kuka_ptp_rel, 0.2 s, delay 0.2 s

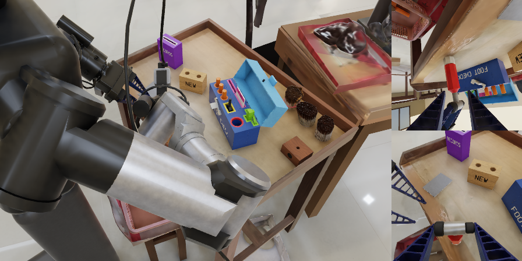R joints -49 -48 77 -120 -8 39 -39, 337 46 118, 45 67 -58, 82 -57 -1, 56. L joints 6 55 -28 -123 54 29 -56, 302 117 94, 46 -59 -66, 85 50 15, 35. Camera -23 -537 853, 39 48 -79, 78 -63 0

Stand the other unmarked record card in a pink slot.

R: PTP_REL {A1 -3.91, A2 2.41, A3 -5.29, A4 -6.55, A5 -5.88, A6 19.33, A7 8.02}
R: GRIP(15.5)
L: PTP_REL {A1 -8.48, A2 2.93, A3 -4.26, A4 1.77, A5 0.96, A6 5.95, A7 7.71}
L: GRIP(70.0)
